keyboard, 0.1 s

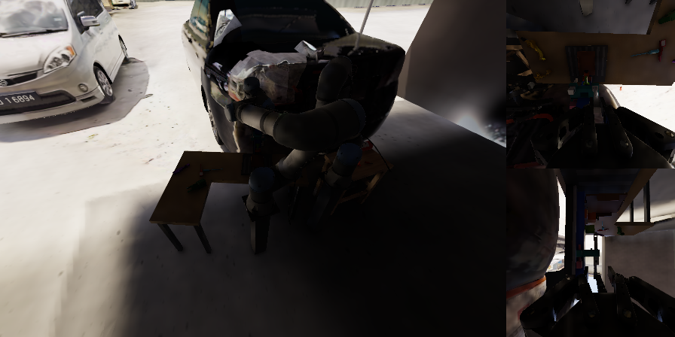R 125 670 964, -96 26 3, -2 3 -100, 42. L -6 625 957, 1 96 27, -100 0 2, 16. Camera 1448, 0 71 70, 100 0 0

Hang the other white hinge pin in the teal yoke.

L> f1 x16
